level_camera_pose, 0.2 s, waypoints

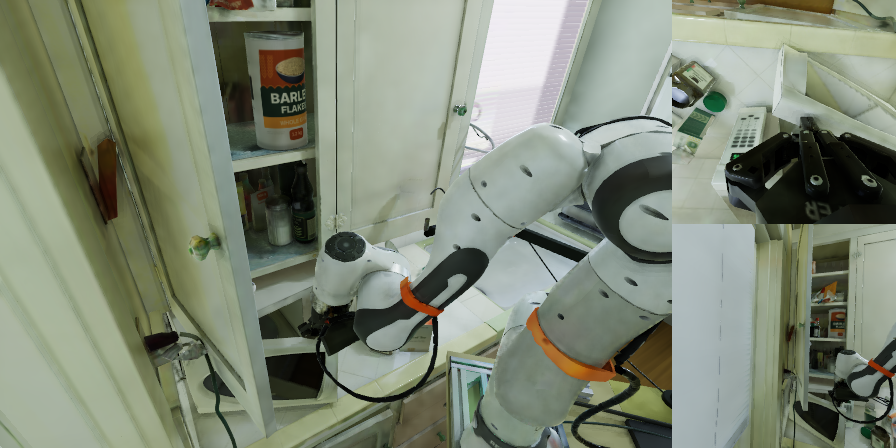R -36 664 585, -15 95 27, -85 1 -52, 0. Camera 940, 0 51 86, 100 0 0
R491666396485595527415501448000

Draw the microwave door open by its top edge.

R493668384485596523417500444000
